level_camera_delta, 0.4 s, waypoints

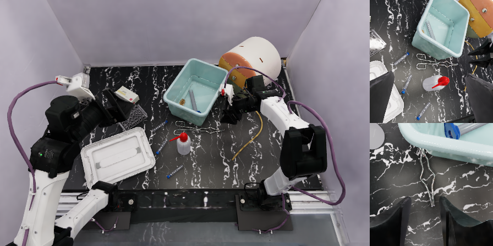R 150 813 507, -76 61 19, 28 5 96, 37. L -214 575 396, 32 32 89, 86 -49 -13, 90. Camera 949, -1 86 50, 100 1 0

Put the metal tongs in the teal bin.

R490540500505484507501 L500500500500500500501
